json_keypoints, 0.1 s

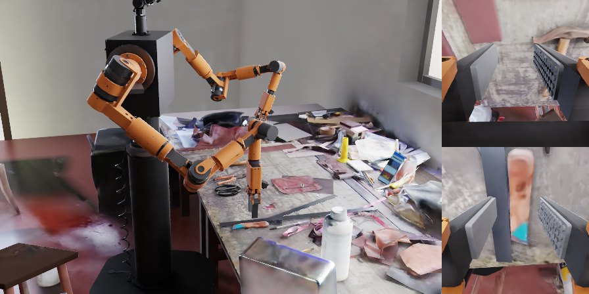R 426 -176 61, 0 0 -100, 26 -96 0, 42. L 408 542 144, -33 -10 -94, 31 -95 -1, 37. Camera 474 -1776 895, -10 93 -34, 99 10 0
{"right": {"points": [425.5, -176.3, 180.9, 417.7, -145.9, 61.0, 434.0, -205.7, 60.8]}, "left": {"points": [447.4, 553.8, 257.3, 416.9, 514.6, 144.3, 399.4, 569.1, 144.7]}}

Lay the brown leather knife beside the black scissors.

{"right": {"points": [426.1, -179.0, 180.3, 418.7, -148.2, 60.5, 435.1, -208.0, 60.1]}, "left": {"points": [447.4, 554.0, 257.2, 417.2, 514.0, 144.2, 399.2, 570.1, 144.6]}}
